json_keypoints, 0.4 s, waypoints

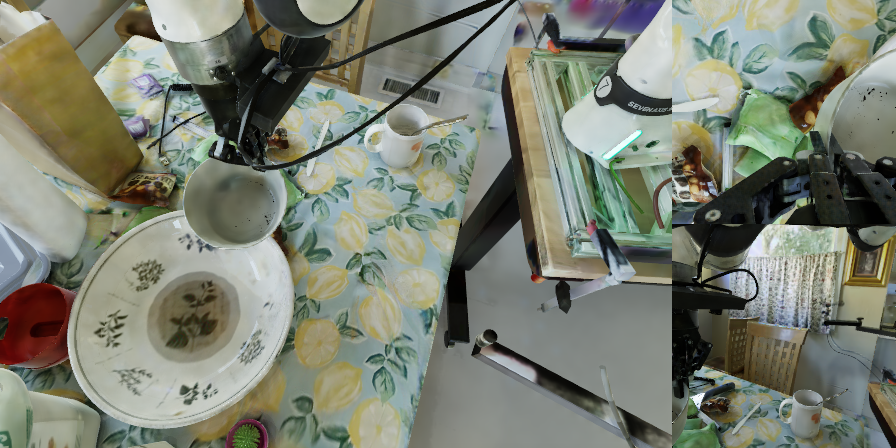R 627 220 180, -12 8 -99, 35 93 3, 6. Camera 498 535 621, 2 -45 -89, -100 -7 1
{"arm": {"points": [641.2, 210.4, 298.5, 622.1, 207.8, 179.3, 631.3, 232.1, 180.1]}}

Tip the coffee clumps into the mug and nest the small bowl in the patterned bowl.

{"arm": {"points": [673.3, 257.1, 280.3, 653.4, 272.9, 162.6, 661.6, 290.9, 165.4]}}
